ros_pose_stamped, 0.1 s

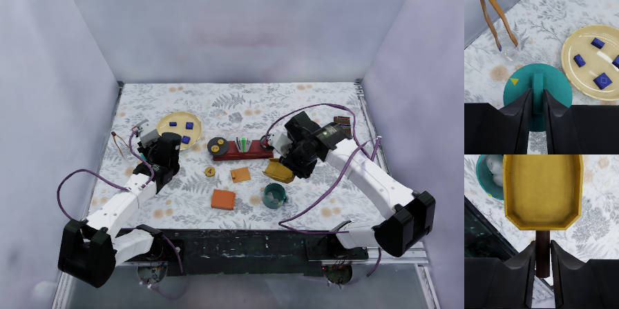R 209 -177 178, 18 19 -96, 87 -49 7, 16. L 304 314 171, 73 57 -39, 62 -79 0, 12. Camera -174 26 968, 50 1 -87, -1 -100 -2
right_pose: {position: {x: 0.2087, y: -0.1774, z: 0.1776}, orientation: {x: -0.852, y: -0.506, z: -0.128, w: 0.036}}
right_gripper: {position: 0.0159}
left_pose: {position: {x: 0.3042, y: 0.3143, z: 0.1711}, orientation: {x: -0.788, y: -0.270, z: -0.523, w: 0.182}}
left_gripper: {position: 0.0120}

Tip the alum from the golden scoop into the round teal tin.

right_pose: {position: {x: 0.2648, y: -0.1481, z: 0.1574}, orientation: {x: -0.918, y: -0.327, z: -0.221, w: 0.030}}
right_gripper: {position: 0.0000}
left_pose: {position: {x: 0.3044, y: 0.3140, z: 0.1714}, orientation: {x: -0.788, y: -0.270, z: -0.523, w: 0.181}}
left_gripper: {position: 0.0000}
